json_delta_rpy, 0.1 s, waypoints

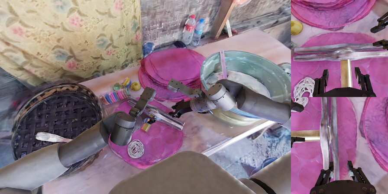R 363 -218 95, 43 33 -84, 61 -79 1, 30. L 386 -95 103, 40 -51 -76, -78 -62 0, 60. Camera 105 32 711, 51 -22 -83, -39 -92 0

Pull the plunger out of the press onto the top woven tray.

{"right": {"position": {"x": -1.7, "y": -3.0, "z": -3.4}, "rotation": {"roll": 0.0, "pitch": 0.3, "yaw": -0.1}}, "left": {"position": {"x": -4.5, "y": -3.7, "z": -3.3}, "rotation": {"roll": 0.0, "pitch": 0.2, "yaw": -0.3}}}
